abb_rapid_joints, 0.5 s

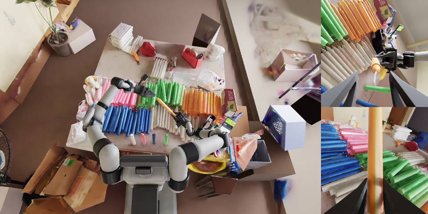R joints -60 53 -106 -81 46 -52 8, 433 -160 195, 69 70 -17, 72 -64 26, 22. L joints -52 27 -33 -83 76 68 -31, 508 -18 328, -1 -86 -51, -59 -41 70, 47. Camera -158 -49 1376, 48 -2 -88, 0 -100 2
T_ROB_R: MoveAbsJ [-59.6,53.5,-106.3,-81.3,46.5,-52.1,7.8], vmax, fine, tool0;
T_ROB_R: g_MoveTo 22.0;
T_ROB_L: MoveAbsJ [-51.7,27.3,-33.2,-83.1,75.9,68.1,-30.7], vmax, fine, tool0;
T_ROB_L: g_MoveTo 46.6;

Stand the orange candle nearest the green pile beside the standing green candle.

T_ROB_R: MoveAbsJ [-60.0,53.5,-106.9,-81.2,47.1,-52.1,7.3], vmax, fine, tool0;
T_ROB_R: g_MoveTo 11.6;
T_ROB_L: MoveAbsJ [-52.1,27.3,-33.2,-83.0,75.9,68.1,-30.7], vmax, fine, tool0;
T_ROB_L: g_MoveTo 48.0;
